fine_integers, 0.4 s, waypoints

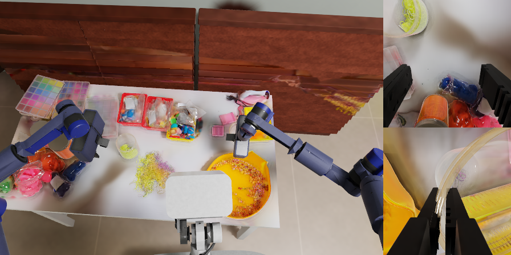R 572 -195 75, 28 -6 -96, 94 -17 29, 3. L 510 330 202, -1 -4 -100, -98 22 0, 50. Camera 79 13 1216, 44 -1 -90, -4 -100 0
57179,-19534,7498,22274,18581,2628,310,50966,33009,20170,19401,-24287,365,4958

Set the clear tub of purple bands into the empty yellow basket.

57894,-20535,15268,22282,18574,2617,0,50970,33006,20179,19402,-24286,369,4995
